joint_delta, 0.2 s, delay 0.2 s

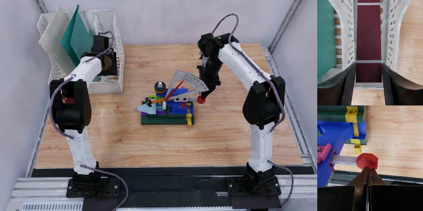R joints 21 119 114 -82 -8 23, 336 -133 146, -1 14 -99, -2 -99 -14, 0. L joints -4 112 89 -28 -4 -5, 496 277 107, 62 2 -78, 4 -100 0, 35. Camera -200 51 920, 53 0 -85, -1 -100 -1

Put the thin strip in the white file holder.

L500503488514500500515
